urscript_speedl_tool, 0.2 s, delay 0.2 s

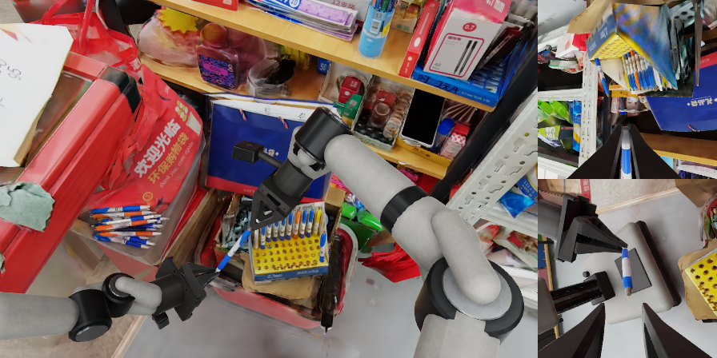R -2 743 329, -52 77 -37, 38 60 70, 29. L -91 860 267, 67 55 49, -59 0 81, 6. Camera 970, 2 87 49, 100 -2 0

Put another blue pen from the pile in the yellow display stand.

speedl(in_tool([-0.015, 0.016, 0.077, 0.14, -0.01, 0.03]), a=5) # right
rq_move(197) # right
speedl(in_tool([0.000, 0.000, 0.000, 0.00, 0.00, 0.00]), a=5) # left
rq_move(253) # left
